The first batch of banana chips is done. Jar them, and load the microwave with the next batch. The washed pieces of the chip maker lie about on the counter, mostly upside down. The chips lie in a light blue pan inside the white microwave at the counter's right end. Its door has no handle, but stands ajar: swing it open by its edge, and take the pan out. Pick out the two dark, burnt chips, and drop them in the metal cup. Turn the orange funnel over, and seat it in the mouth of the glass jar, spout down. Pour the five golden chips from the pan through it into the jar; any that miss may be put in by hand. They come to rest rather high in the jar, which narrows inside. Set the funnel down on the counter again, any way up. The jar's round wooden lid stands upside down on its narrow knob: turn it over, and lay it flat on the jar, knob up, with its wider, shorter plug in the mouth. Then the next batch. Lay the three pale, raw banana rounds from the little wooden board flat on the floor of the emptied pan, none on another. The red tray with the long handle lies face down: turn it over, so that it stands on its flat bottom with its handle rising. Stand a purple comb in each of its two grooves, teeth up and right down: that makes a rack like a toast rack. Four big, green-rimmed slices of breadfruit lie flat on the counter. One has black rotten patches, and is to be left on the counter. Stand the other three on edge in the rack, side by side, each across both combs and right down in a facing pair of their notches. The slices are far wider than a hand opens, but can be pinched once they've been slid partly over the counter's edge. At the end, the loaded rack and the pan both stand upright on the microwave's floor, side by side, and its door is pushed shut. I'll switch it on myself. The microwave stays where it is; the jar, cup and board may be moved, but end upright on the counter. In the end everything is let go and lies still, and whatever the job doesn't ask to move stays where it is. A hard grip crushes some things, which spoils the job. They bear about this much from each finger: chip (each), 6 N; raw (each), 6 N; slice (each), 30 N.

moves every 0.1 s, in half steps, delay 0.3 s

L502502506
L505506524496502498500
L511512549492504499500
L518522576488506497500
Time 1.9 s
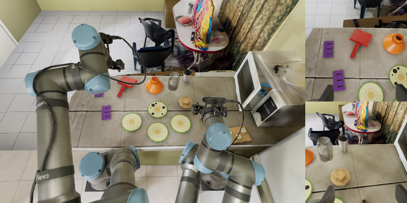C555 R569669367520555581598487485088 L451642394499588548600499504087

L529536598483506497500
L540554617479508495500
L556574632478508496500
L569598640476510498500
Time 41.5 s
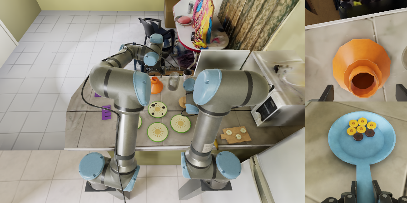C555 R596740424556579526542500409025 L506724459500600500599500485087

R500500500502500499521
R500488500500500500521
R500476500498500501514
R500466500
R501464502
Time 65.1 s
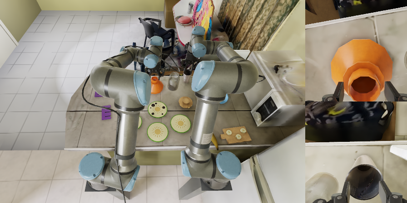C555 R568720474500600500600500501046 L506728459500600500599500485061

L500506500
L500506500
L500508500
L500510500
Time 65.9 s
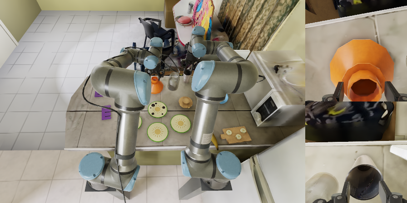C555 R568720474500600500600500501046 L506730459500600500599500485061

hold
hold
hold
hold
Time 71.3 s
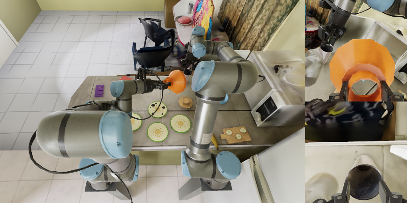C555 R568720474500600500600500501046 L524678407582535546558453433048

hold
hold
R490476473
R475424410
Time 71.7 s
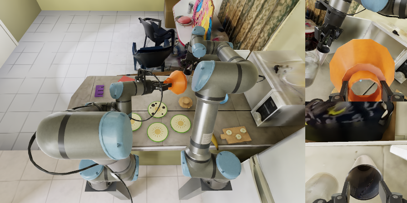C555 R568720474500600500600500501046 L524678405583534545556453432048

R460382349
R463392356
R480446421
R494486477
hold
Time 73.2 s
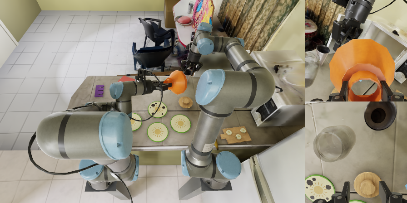C555 R560702446487598487599513497046 L524678405583534545556453432048

R492498476482506520500
R494498477482506520500
R494498475479506522500
R495498476480504520500
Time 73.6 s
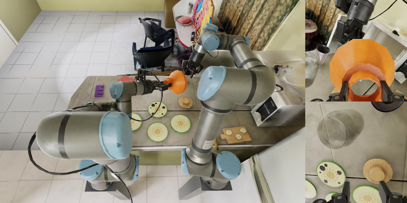C555 R558701440473593475596525491046 L524678405583534545556453432048

R492496476480504520500
R493496473478506521500
R495496476480506520500
R495498476481506521500
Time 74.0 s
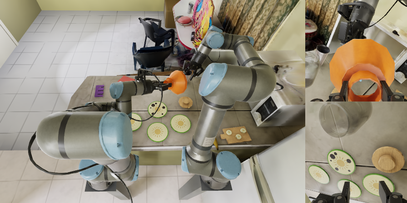C555 R557700436461585465592536484046 L524678405583534545556453432048

R491496474479506522500
R494496477481506521500
R494496477481506518500
R494496475478506521500
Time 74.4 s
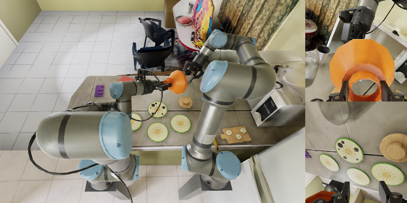C555 R556700432451576457587543477046 L524678405583534545556453432048

R495496476480504520500
R495496476481504521500
R494496475479506522500
R494496477480506520500
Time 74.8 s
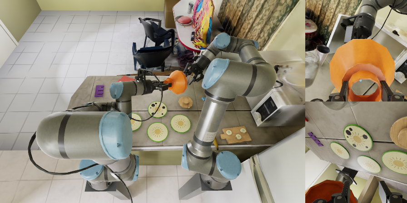C555 R554699426438560449578552466046 L524678405583534545556453432048

R492498476480506520500
R493496473479506522500
R495496476481506521500
R495496476480506520500
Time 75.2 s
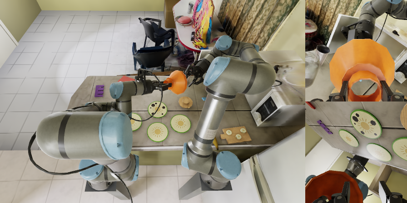C555 R553698422430546445571556457046 L524678405583534545556453432048

R494496475478506521500
R494498475480506520500
R494496477482504520500
R494496477481506521500
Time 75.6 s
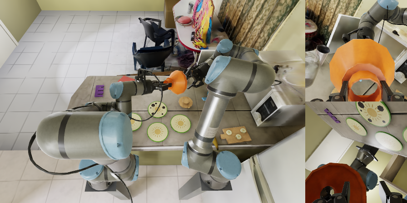C555 R552697417423528443561559447046 L524678405583534545556453432048

R494496477481506521500
R495498479481506518500
R496496481484504516500
R496496481483504517500
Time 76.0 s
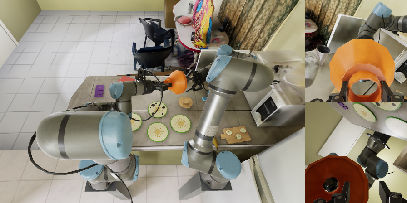C555 R550696413418510443551559437046 L524678405583534545556453432048

R497496482485504513500
R497498485487504512500
R498498487488504511500
R497498490489502513500
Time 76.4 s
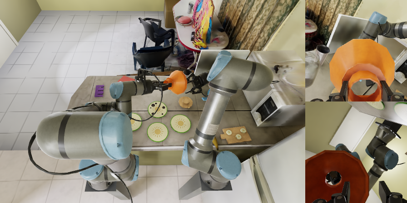C555 R549695409416496445543557430046 L524678405583534545556453432048

R499498488490502510500
R497500490491502509500
R497500490491502509500
R500500493493502507500
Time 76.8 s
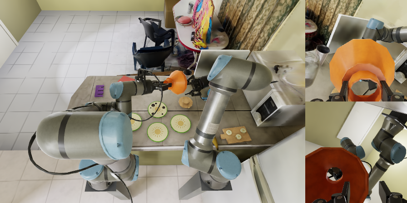C555 R549694407416486448537554425046 L524678405583534545556453432048

R501498494495502506500
R501498494495502506500
R498498494495502506500
R498500494494502505500
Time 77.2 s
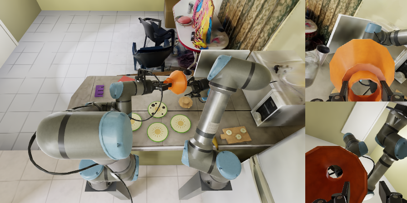C555 R548694405416479449534553422046 L524678405583534545556453432048

R499500496495502504500
R501500494495502506500
R501500494495502506500
R499500496495502506500
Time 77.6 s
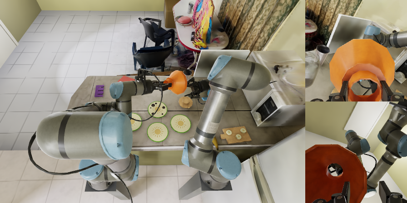C555 R548694404416475451532551420046 L524678405583534545556453432048

R499500496
R499498496495500504500
R499498496495500504500
R499498496495502506500
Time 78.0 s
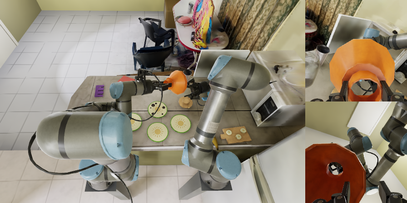C555 R548694403417471453529550418046 L524678405583534545556453432048

R500500493496502505500
R499500496
hold
hold
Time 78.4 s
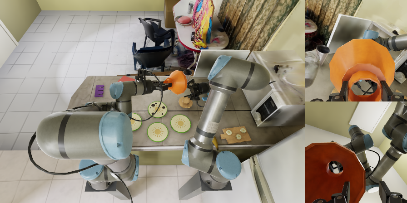C555 R548694402417468454527548417046 L524678405583534545556453432048

hold
hold
R496498498498500501476
R491496494500500500476
R487496492500500500476
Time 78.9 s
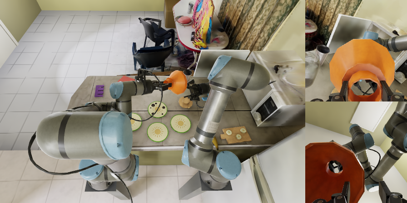C555 R547694402417467455527548416046 L524678405583534545556453432048

R485494493502500499492
R488494494
R488494494
R491496494
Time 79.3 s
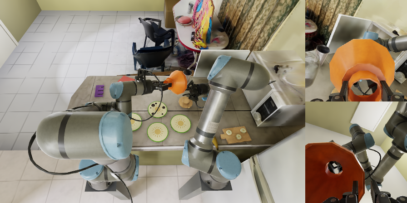C555 R546693401417466455527547416022 L524678405583534545556453432048

R491496494
R492496496
R492496496
R492496496502502499500
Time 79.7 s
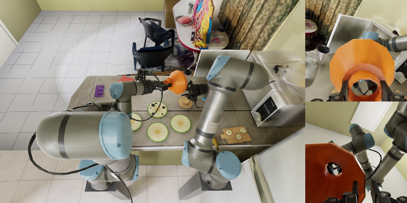C555 R544692400417466455527548416022 L524678405583534545556453432048

R494496495
R495496496
R496498498
R494498499
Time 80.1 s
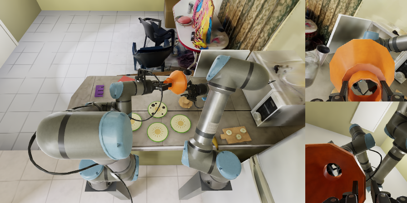C555 R543692399417467455526548416022 L524678405583534545556453432048

R493498497
R495496496
R495496496
R495496496
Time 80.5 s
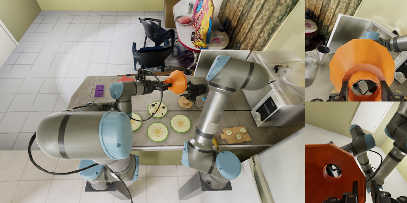C555 R542692399417467455526548416022 L524678405583534545556453432048

R493496497
R495496496
R495496496
R498498497
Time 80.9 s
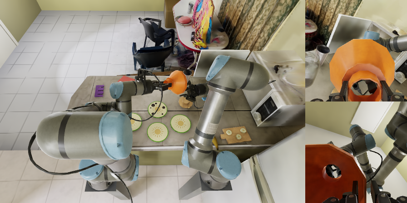C555 R541691399417467455526548416022 L524678405583534545556453432048

hold
hold
hold
R499498498502500499478
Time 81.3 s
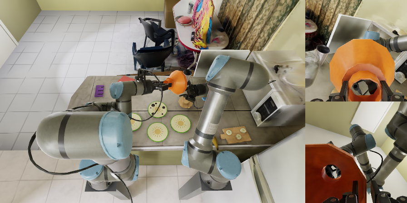C555 R541691398417467455526548416022 L524678405583534545556453432048

R500498500502500499478
R500500500500500500479
R500500500500500500494
R500500500500500500495
R500500500500500500495
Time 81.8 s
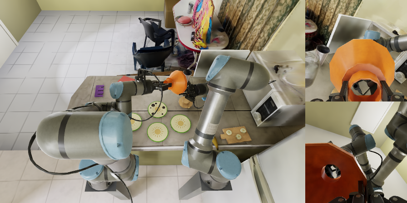C555 R541691398417468455526548417006 L524678405582534545556453432048

R500500500500500500495 L500500500499500498539
L500500500499500498539
L499500498500500500539
L497502500500500500533
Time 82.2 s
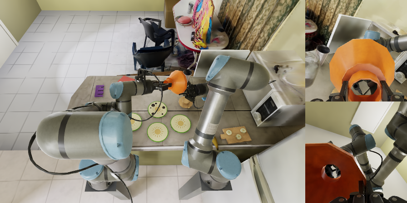C555 R541691398417468455526548416005 L524678405582534545557453432048

L498500501500500500521
L500500500500500500510
hold
hold
